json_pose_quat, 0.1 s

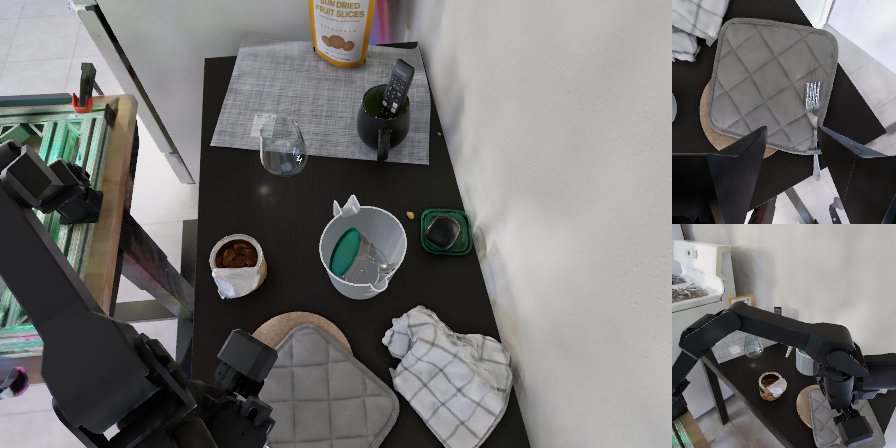R 316 -376 120, 30 -6 -95, -54 -84 -11, 46. Camera 432 -410 714, 3 45 -89, 100 -7 0
{"arm": {"position": [0.316, -0.376, 0.120], "rotation": [0.013, -0.946, 0.286, -0.154], "gripper": 0.046}}

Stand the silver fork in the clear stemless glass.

{"arm": {"position": [0.314, -0.404, 0.107], "rotation": [0.007, -0.943, 0.304, -0.132], "gripper": 0.047}}
